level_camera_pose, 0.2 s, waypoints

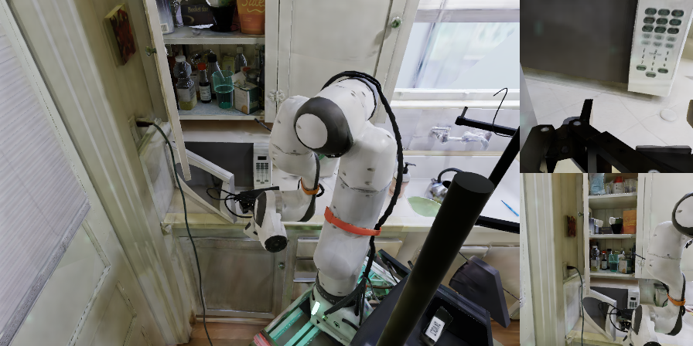R -12 811 876, -18 31 93, 98 -1 19, 88. Camera 940, 0 62 78, 100 0 0
R497703469482531593598499519088

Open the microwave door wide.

R492702474472531591596500529088
